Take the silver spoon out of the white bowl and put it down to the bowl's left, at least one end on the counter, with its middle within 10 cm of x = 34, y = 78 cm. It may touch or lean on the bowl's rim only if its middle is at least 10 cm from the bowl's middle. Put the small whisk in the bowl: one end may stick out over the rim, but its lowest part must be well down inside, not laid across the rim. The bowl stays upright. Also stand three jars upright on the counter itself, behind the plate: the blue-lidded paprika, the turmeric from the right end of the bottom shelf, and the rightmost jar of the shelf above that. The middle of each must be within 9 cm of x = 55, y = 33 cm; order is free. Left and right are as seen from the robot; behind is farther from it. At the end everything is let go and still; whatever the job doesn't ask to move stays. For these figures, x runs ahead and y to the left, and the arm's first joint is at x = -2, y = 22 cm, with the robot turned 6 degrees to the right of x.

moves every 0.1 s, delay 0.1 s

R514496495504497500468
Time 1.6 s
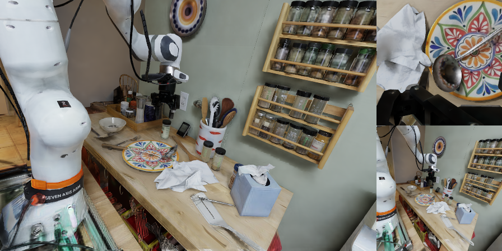C522 R487578439503595470425522562088e428469362

R528493490508493499468
R551486481515488498471
R569480472520483497481
R578475465523481497491
R578473463525480497500
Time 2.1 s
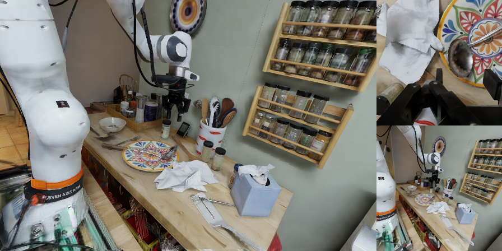C522 R502576436507598483418515556056e428469359

R573474465525480497500
R570476469525480496500
R572477471525483494500
R576478472525486492500
R582479471525491490500
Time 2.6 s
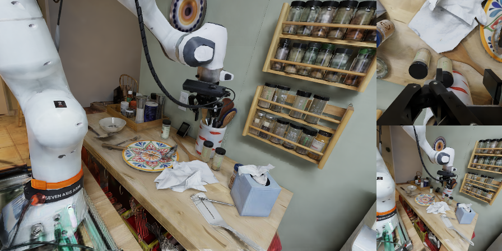C522 R534566422512598519408504539056e429469351

R589479472525495488500
R594482474524501485500
R597485475522505484500
R592489478520510484500
R588491479517513484500
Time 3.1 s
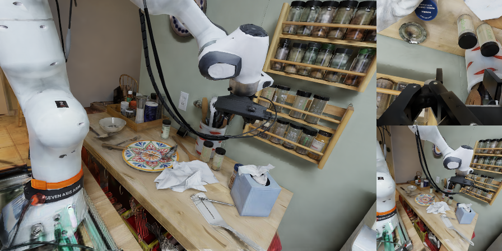C522 R565560409528583548410505543056e438470351

R581492481515516484500
R576493482514518485500
R571494483513519486500
R568494482512520486500
R567494481511520486500
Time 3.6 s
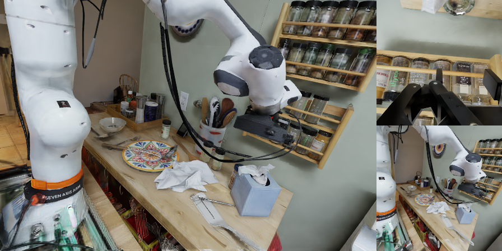C522 R589558402552565555424506565056e449472360

R566494480510520486500
R567494478510521487500
R568494476511521487500
R566495476510521487500
R565495476510521487500
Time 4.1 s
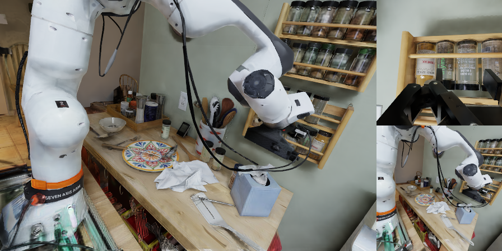C522 R609556395574547549444502583056e460477369

R556496480507518489500
R548496484505515491500
R534497489502509494500
R523496492500506496500
R515495494498503497500
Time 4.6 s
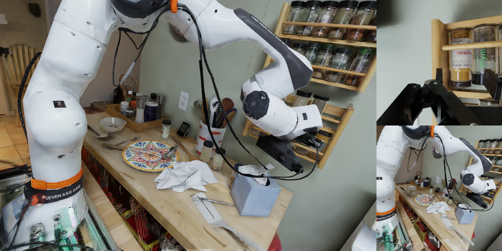C522 R622556391584536540458497591056e468482374

R511494495498502497500
R509494495498502497500
R508495494498502498500
R507497495498502498500
R505499497
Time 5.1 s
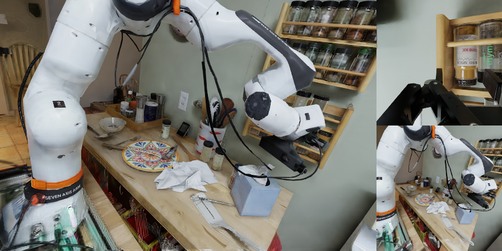C522 R624555390586534538460499591056e469483375

R503500499
hold
hold
hold
hold
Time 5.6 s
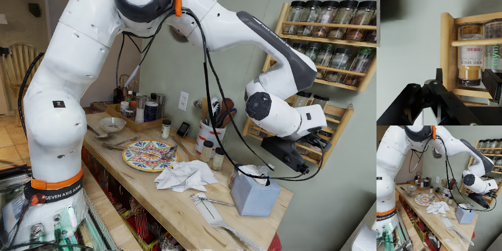C522 R625555390586534537460500592056e471484376

hold
R506508508502500497488
R514517515503500493488
R520522522504499492490
R525524527503498492500
R527519528502498494500
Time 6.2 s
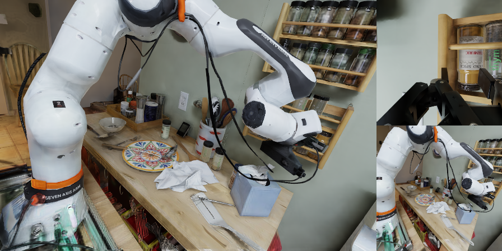C522 R629560393589528537462499592044e474487378

R527511527501498496500
R521504522500498497500
R518499519500498498500
R515498516
R514498513
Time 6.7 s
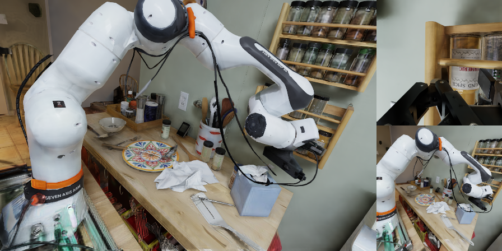C522 R635563400589525538461502592044e479494383

R512499513
R511501513
R509501511
R507501509503499501500
R505501507503499501500
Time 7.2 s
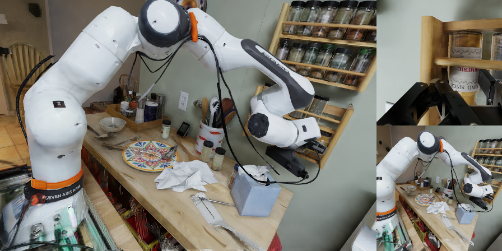C522 R638563402589524538460503592044e481496384

R504500505503500501500
R503500505
R503500504
R503500504502500501484
R502500503501499501484
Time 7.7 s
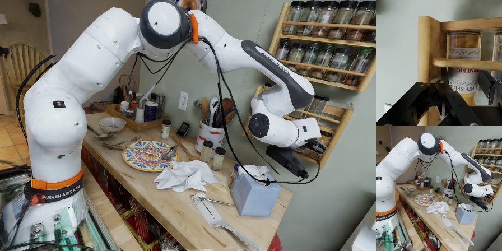C522 R639563403589524538461501592042e481497385

R501500502501499501486
R501500501500499500489
R501500501500499500489
R501500501500499500489
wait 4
R499499500
R497498499
R494498498
R492498496
R492498496
R492498496
R492498496
R492498496
R492498496
R492498496
R492498496
R492498496
R492498496
R492498496
R492498496
R492498496
R492498496
R492498496
R492498496
R492498496
R492498496
R492498496
R492498496
R492498496
R492498496
R492498496
R492498496
R492498496
R492498496
R492498496
R492498496
R492498496
R492498496
R492498496
R492498496
R492498496
R492498496
R492498496500499500514
R492498496500499500507
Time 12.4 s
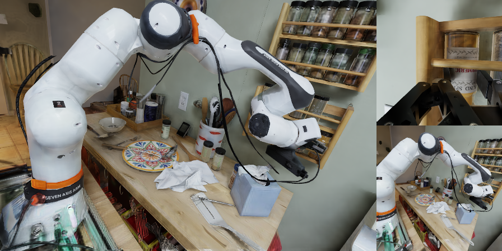C522 R639563403589524538461500592040e482497385

R492498496500499500507
R493498495
R493498496
R493499496
R493498496
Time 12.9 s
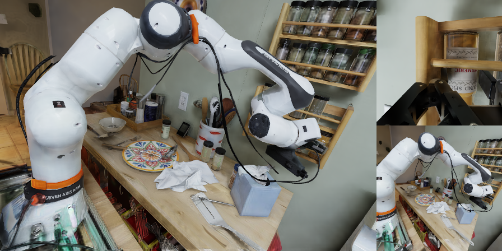C522 R638563403589524538461500592046e481497385

R494498497
R495490499499499503500
R497483501497499506500
R498479502497500508500
R499477501497502509500
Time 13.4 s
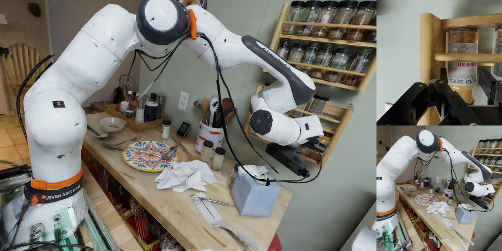C522 R636560401587529540458500591046e479494383

R501483503498503506500
R504490503499503504500
R506498503499503502500
R507502502499503502500
R507503502500503501500
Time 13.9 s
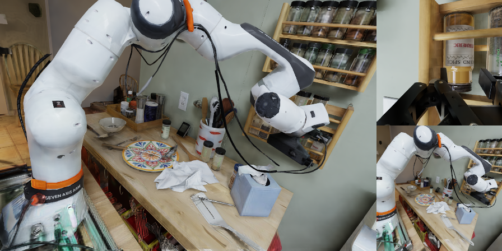C522 R635555401585534540458500591046e477491382

R507502502500503501500
R507502503
R507502503
R507502502
R506503501
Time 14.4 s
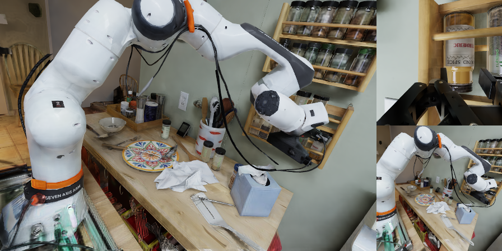C522 R635555402586534538460500592046e478492382

R504503501
R502503500
hold
hold
R498499500
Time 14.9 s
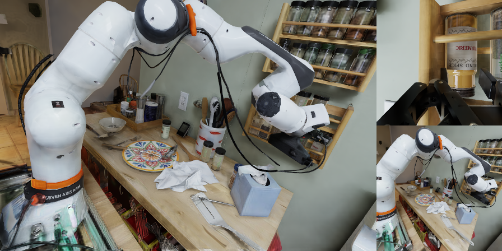C522 R637556402586535537460500592046e479494383

R498498500
R498498500
R498498500
R498498500
R498498500
R498498500
R501498502
R503499503
R506499505
R508499506
R509500506
R508501505
R507502504
R506503503
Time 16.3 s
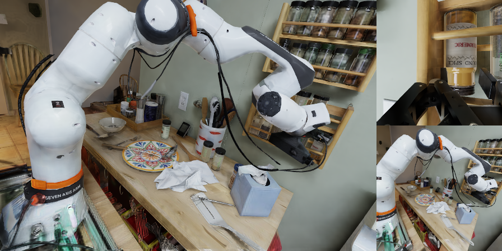C522 R638555403586534538460499592046e479494383

R505503503
R505503502499500500482
R504503502499500500482
R503503501499500500484
R502504502499499501493
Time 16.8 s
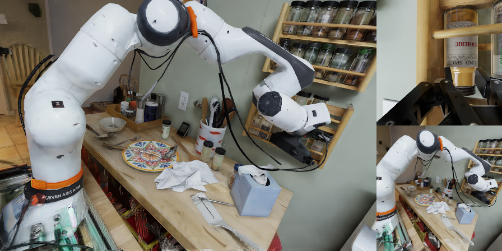C522 R639555403586534537461500592036e480495383

R502504502499499501493
R502504502500499500493
R502504501
R502504501
R502504501
R502504501
R502504501
R502504501
R502504501
R502504501
R502504501
R502504501
R502504501
R502504501
R502504501
R502504501
R502504501
R502504501
R502504501
R499503500
R496503499
R493503497
R491502496
R491502496
R488502495
R485501493
R485501493
R485501493
R485501493
R485501494
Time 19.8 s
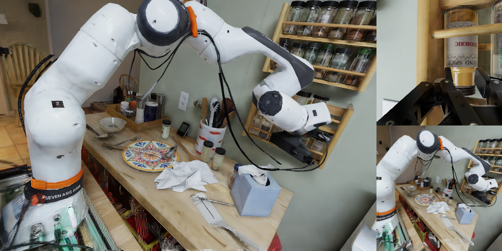C522 R638555403586534537460500592034e479494383

R487501494500500500495
R489503495
R492504497
R495502499
hold
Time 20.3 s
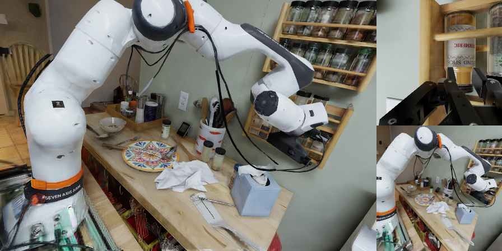C522 R635555401586534537461500592029e478492382

hold
R502499501
R502499501
R503500500
R503500500
R503500500
R503500500
R503500500
R503500500
R503505500500500498516
